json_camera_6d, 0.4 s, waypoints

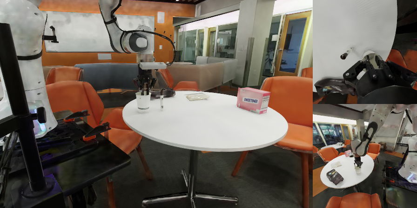R -63 -55 1019, -1 96 28, -88 12 -45, 29. Camera 366, 0 -95 -30
{"arm": {"position": [-0.063, -0.055, 1.019], "rotation": [0.466, 0.252, -0.848, -0.885, 0.123, -0.450], "gripper": 0.029}}

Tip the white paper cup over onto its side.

{"arm": {"position": [-0.038, -0.026, 0.975], "rotation": [0.466, 0.267, -0.843, -0.885, 0.142, -0.444], "gripper": 0.038}}
